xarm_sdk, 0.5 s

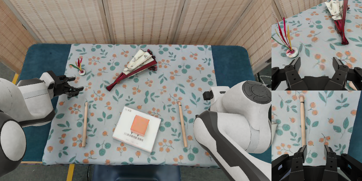R 365 -287 169, -1 0 -100, 7 -100 0, 38. L 580 332 76, 54 -55 -64, -71 -70 1, 70. Camera 205 1 864, 40 2 -92, 2 -100 -1
right.set_servo_cartesian([365.4, -287.2, 168.8, 179.9, 0.4, 4.2])
right.set_gripper_position(376)
left.set_servo_cartesian([580.3, 332.2, 76.4, 179.5, -50.5, -45.2])
left.set_gripper_position(702)

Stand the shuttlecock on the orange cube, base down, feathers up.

right.set_servo_cartesian([367.7, -287.2, 169.9, 179.9, 0.3, 4.2])
left.set_servo_cartesian([617.3, 370.6, 54.5, 179.5, -57.4, -38.5])
left.set_gripper_position(700)
